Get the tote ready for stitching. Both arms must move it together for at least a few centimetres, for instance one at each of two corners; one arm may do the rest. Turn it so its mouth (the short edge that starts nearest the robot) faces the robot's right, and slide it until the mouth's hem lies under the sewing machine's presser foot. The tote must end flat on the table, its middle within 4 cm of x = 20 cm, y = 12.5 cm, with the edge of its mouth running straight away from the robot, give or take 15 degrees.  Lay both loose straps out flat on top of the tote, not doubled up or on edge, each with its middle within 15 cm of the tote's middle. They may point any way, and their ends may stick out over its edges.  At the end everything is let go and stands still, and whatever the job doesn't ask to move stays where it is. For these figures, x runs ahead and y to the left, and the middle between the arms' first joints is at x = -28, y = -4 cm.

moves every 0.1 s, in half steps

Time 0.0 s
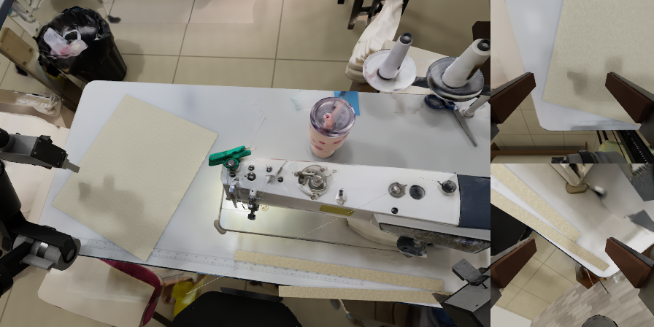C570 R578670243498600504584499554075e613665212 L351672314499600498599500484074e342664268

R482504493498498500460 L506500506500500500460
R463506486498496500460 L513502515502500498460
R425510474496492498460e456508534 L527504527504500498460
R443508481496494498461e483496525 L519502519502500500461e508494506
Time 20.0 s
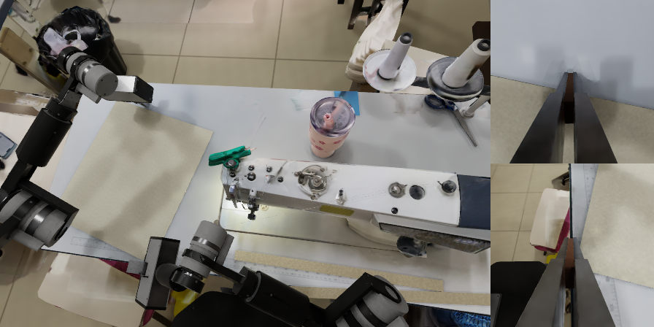C570 R404690254434575510516501599000e526670223 L395692371507598519599496484000e351640284

R502496500
R504496500
R504496500
R504496500
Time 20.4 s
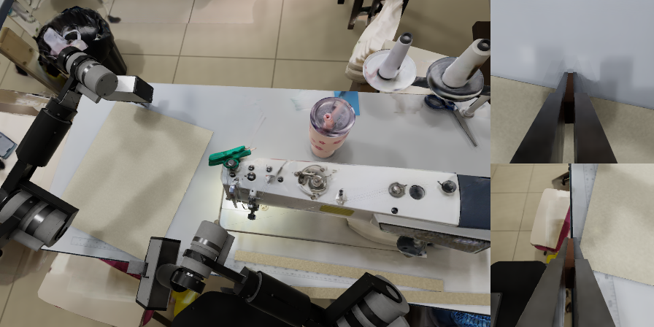C570 R404689254434575510516501599000e526670223 L395692371507598519599496484000e351640284

R504496500
R504496500
R502496500
hold
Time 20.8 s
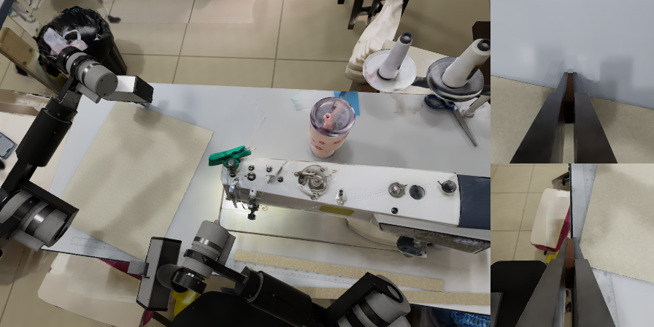C570 R405688253434575510516501599000e526670224 L395692371507598519599496484000e351640284

hold
hold
hold
hold
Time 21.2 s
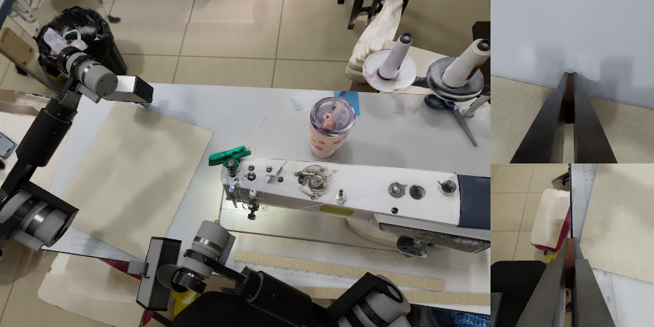C570 R405688254434574510516501599000e526670224 L395692371507598519599496484000e351640284

hold
hold
hold
hold
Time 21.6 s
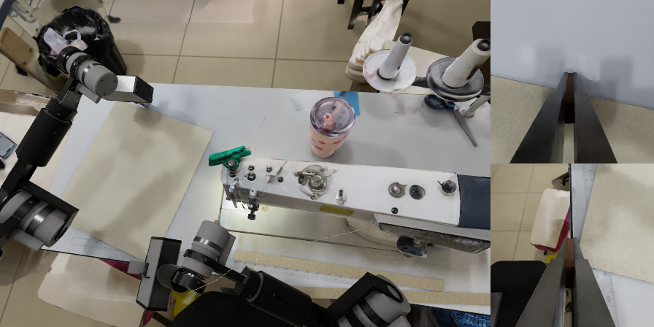C570 R405688254434574510516501599000e526670224 L395692371507598519599496484000e351640284

hold
hold
hold
hold
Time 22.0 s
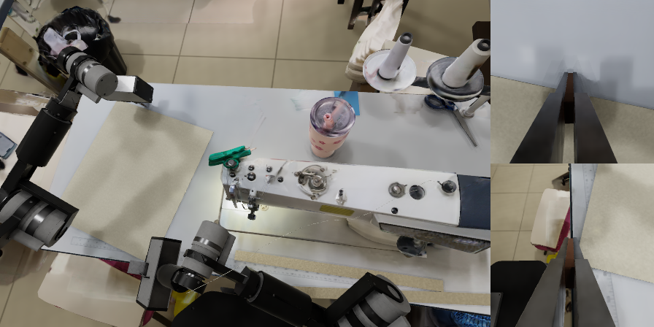C570 R405688254434574510516501599000e526670224 L395692371507598519599496484000e351640284

hold
hold
hold
hold
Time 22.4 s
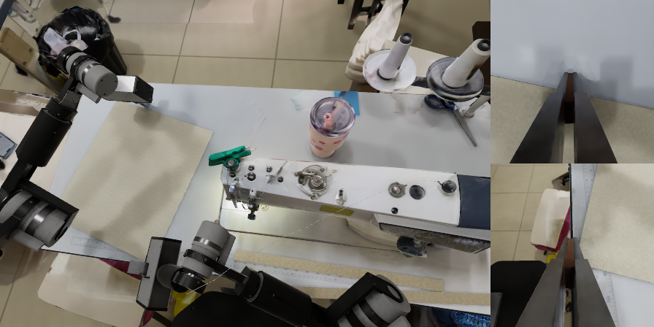C570 R405688254434574510516501599000e526670224 L395692371507598519599496484000e351640284

hold
hold
hold
hold
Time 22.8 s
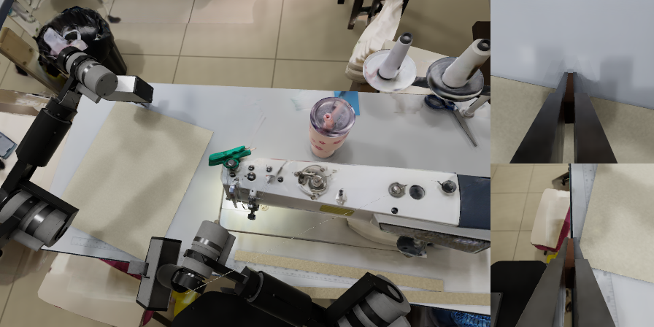C570 R405688254434574510516501599000e526670224 L395692371507598519599496484000e351640284

hold
hold
hold
hold
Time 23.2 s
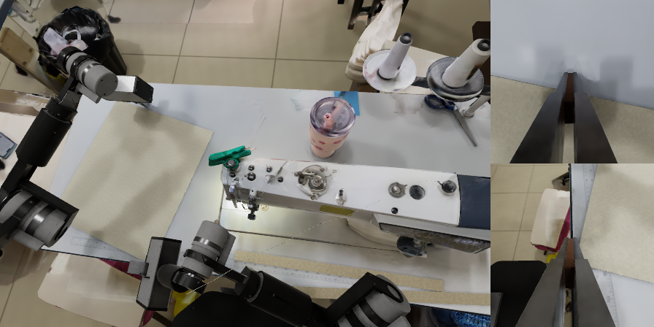C570 R405688254434574510516501599000e526670224 L395692371507598519599496484000e351640284

hold
hold
hold
hold
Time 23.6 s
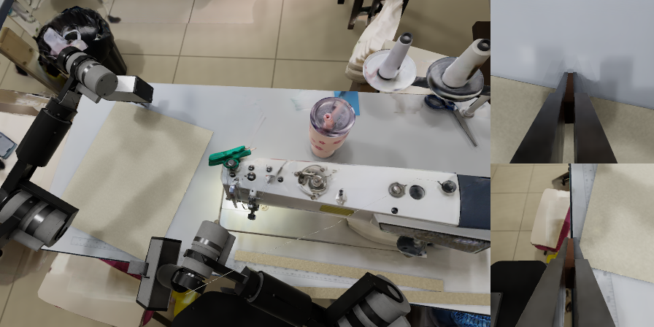C570 R405688254434574510516501599000e526670224 L395692371507598519599496484000e351640284

hold
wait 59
R496500502
R492500502
R480502503
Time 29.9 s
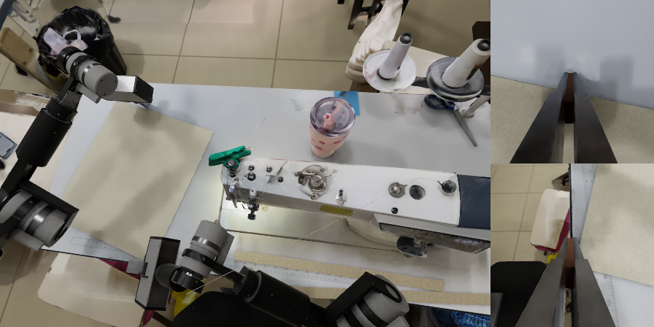C570 R403688254434575510516501599000e525669223 L395692371507598519599496484000e351640284

R472502507500500502500
R472502507502500508500
R476502509503500514500
R486504505503500510500
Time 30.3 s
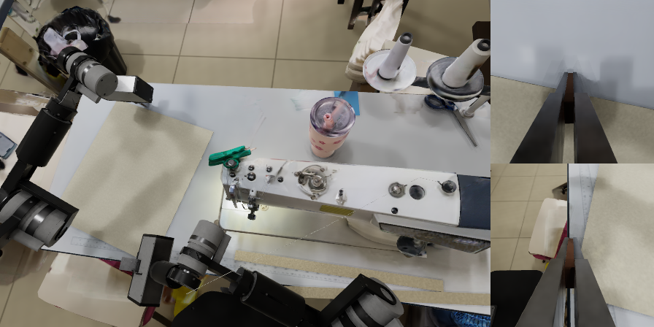C570 R398688256429569511516501599000e524670222 L395692371507598519599496484000e351640284

R492504502502500504500
R496502500
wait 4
R500502500
hold
R500502500
R500504500
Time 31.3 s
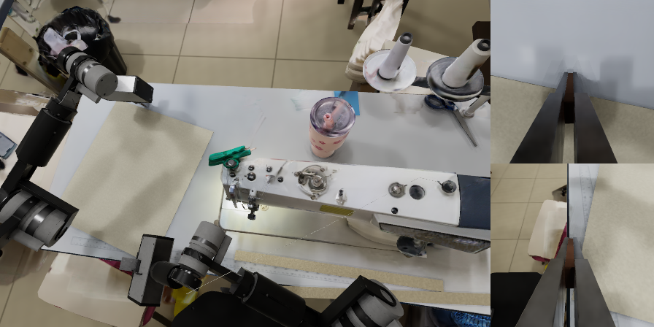C570 R397689256428569511516500599000e524671221 L395692371507598519599496484000e351640284

R500504500
R500504500
hold
R500504500
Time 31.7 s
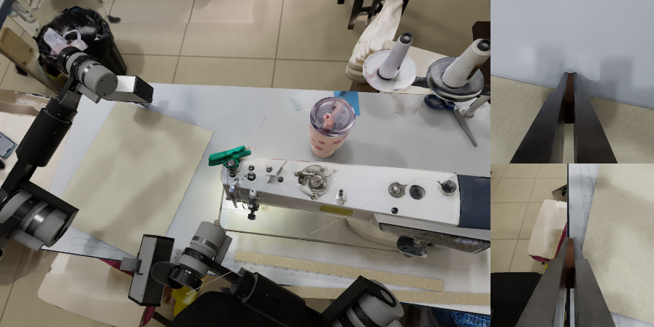C570 R397690256428569511516500599000e524671221 L395692371507598519599496484000e351640284

R500504500
R500504500
R500500500
hold
R500500502
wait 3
R500498500
R500496500
